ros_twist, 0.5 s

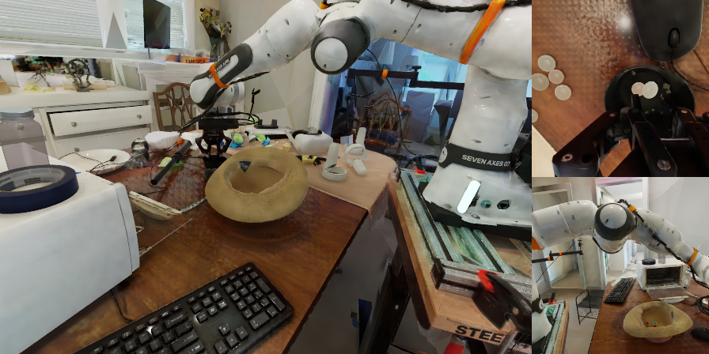R 736 -201 34, -1 -1 -100, 82 57 -2, 28. Camera 285 666 414, 24 -88 -42, -95 -30 7

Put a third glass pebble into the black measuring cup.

twist: {linear: {x: -0.069, y: -0.050, z: 0.071}, angular: {x: 0.01, y: -0.02, z: 0.53}}
gripper: {position: 0.040}
